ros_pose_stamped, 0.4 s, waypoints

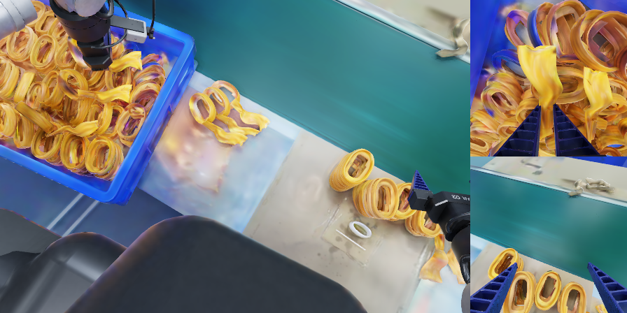R 432 -311 213, 76 23 -60, 30 -95 1, 103. L 383 452 125, -3 5 -100, -83 -56 0, 19. Camera 143 -3 870, 22 11 -97, 44 -90 0
right_pose: {position: {x: 0.4322, y: -0.3108, z: 0.2131}, orientation: {x: -0.884, y: -0.139, z: -0.441, w: 0.062}}
right_gripper: {position: 0.1034}
left_pose: {position: {x: 0.3827, y: 0.4523, z: 0.1248}, orientation: {x: -0.884, y: 0.466, z: 0.026, w: 0.017}}
left_gripper: {position: 0.0186}

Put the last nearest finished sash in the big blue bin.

left_pose: {position: {x: 0.3804, y: 0.4551, z: 0.1173}, orientation: {x: -0.886, y: 0.463, z: 0.030, w: 0.014}}
left_gripper: {position: 0.0000}
